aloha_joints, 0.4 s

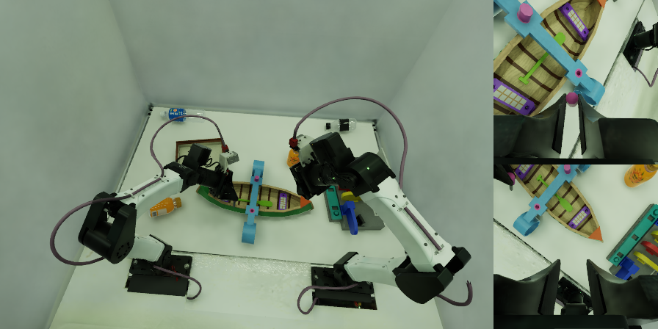R joints 40 69 85 -71 0 0, 197 -136 275, 43 37 -83, 65 -76 0, 37. L joints -24 76 46 -21 45 0, 222 77 134, 12 -83 -55, -68 -47 56, 15. Camera -195 21 944, 56 2 -83, 7 -100 2
[-0.415, 1.327, 0.797, -0.373, 0.782, 0.001, 0.17, 0.704, 1.211, 1.487, -1.245, -0.002, 0.003, 0.42]

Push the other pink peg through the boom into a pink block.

[-0.591, 1.338, 0.648, 0.114, 0.973, 0.496, 0.00, 0.704, 1.211, 1.487, -1.245, -0.002, 0.003, 0.43]
